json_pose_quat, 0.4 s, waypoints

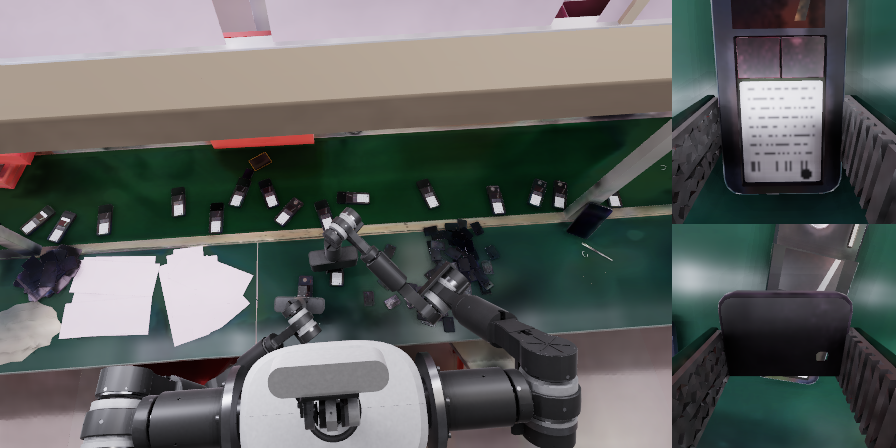R 411 -20 62, 1 0 -100, 8 -100 0, 48. L 316 87 19, 27 -4 -96, -12 -99 0, 49. Camera 14 -15 1316, 41 -2 -91, -7 -100 -1
{"right": {"position": [0.411, -0.020, 0.062], "rotation": [0.001, 0.999, 0.038, 0.006], "gripper": 0.048}, "left": {"position": [0.316, 0.087, 0.019], "rotation": [0.010, 0.989, -0.058, 0.139], "gripper": 0.049}}

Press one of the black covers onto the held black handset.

{"right": {"position": [0.393, 0.074, 0.058], "rotation": [-0.002, 0.999, -0.054, 0.003], "gripper": 0.004}, "left": {"gripper": 0.007}}
